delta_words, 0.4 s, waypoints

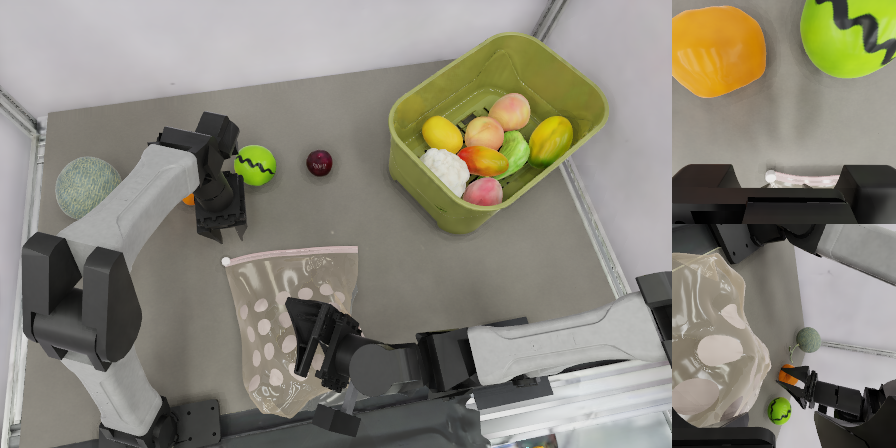R -45 671 132, -85 43 29, -40 -90 14, 72. L -192 760 285, 1 100 4, 99 -2 15, 36. Camera 826, 1 92 38, 100 -1 0

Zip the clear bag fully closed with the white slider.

R right 8 down 20 near 1 tipnear 1 tipright 4 open 1 L left 20 down 44 near 2 cw 1 tipleft 1 open 1
